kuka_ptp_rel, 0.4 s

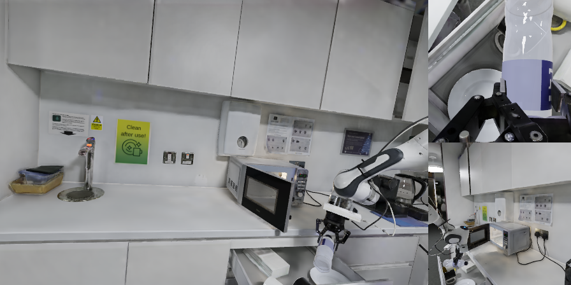R joints 10 -19 -8 -160 25 136 43, 349 72 10, -6 31 -95, 87 49 10, 51. Camera -114 973 488, 86 -51 -10, -50 -86 12

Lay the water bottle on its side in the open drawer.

PTP_REL {A1 -4.24, A2 16.47, A3 -8.54, A4 7.04, A5 10.02, A6 -6.35, A7 -20.45}
GRIP(12.1)
